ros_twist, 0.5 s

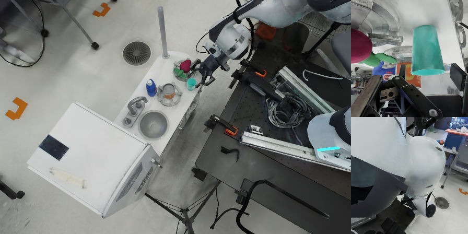R 536 -63 68, 31 72 -62, -92 40 0, 66. Camera 355 393 1060, 15 -24 -96, -84 -53 0

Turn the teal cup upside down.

twist: {linear: {x: 0.002, y: 0.004, z: -0.021}, angular: {x: 0.00, y: 0.00, z: 0.00}}
gripper: {position: 0.066}
